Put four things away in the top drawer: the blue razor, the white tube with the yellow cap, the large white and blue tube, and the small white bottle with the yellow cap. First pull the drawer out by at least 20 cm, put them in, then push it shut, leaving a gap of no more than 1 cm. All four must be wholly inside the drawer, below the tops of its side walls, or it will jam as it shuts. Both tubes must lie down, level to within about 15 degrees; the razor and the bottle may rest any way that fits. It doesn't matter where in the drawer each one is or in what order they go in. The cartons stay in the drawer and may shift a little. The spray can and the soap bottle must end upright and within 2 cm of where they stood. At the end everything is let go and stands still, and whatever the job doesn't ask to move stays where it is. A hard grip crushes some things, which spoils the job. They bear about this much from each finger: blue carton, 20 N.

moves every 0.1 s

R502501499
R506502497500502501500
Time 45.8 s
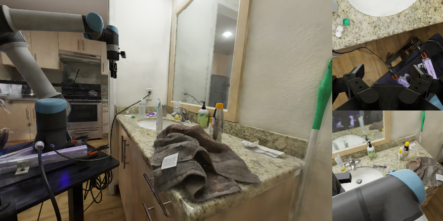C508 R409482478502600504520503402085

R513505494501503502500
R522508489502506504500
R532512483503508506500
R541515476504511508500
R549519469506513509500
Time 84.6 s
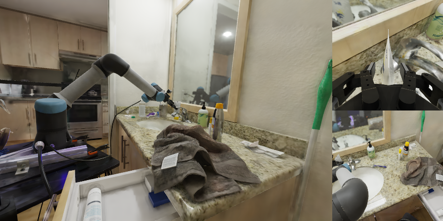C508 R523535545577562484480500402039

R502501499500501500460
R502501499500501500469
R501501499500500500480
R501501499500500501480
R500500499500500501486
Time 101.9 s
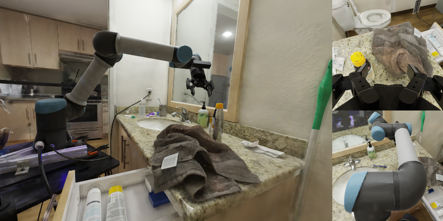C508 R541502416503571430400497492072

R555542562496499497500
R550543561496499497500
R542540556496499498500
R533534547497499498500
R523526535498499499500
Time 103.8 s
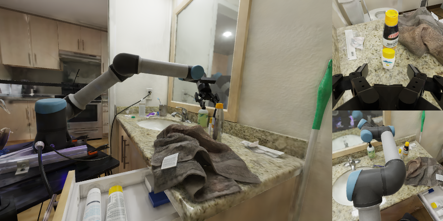C508 R558518437507568427400500491072

R500514489
R500516486
R500517484
R500516483
R500516482
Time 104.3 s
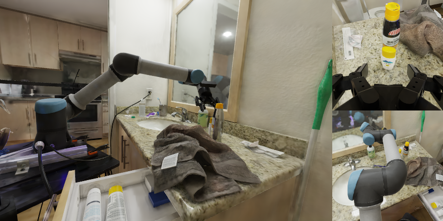C508 R558524434507568427400499490072

R500511485
R500511485
R500511485
R500513484
R500514483
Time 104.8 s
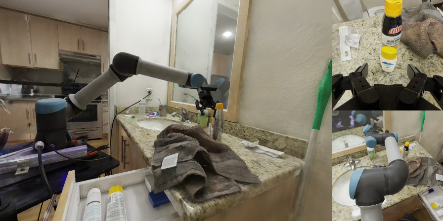C508 R559529430506568427400499490072

R500515483
R500515482
R500515482
R500512485
R500512485
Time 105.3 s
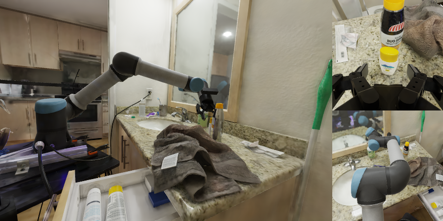C508 R559534426507568427400500490072

R500513485
R500515484
R500517483
R500519483
R500520483
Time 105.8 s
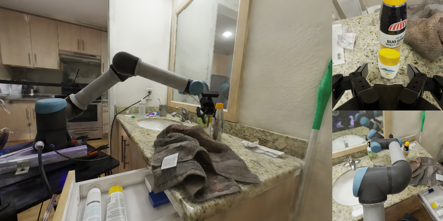C508 R559538422507568427400500490072

R500521482
R500517485
R499515488
R499512490
R499509492500500500470
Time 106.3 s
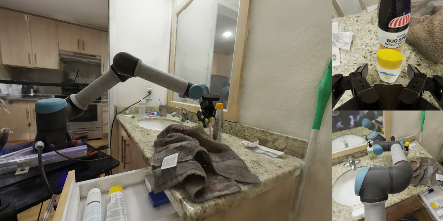C508 R559542419507568427400500490072

R499506494500500500470
R499504495500500500470
R499503496
R499502497500500500483
R499502497
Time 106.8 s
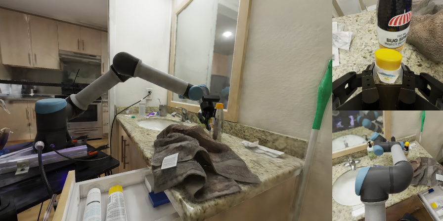C508 R560543418508568427400501490042

R499502497
R499501498
R499501499
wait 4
R499500499
R499498499
R499498499
R499498499
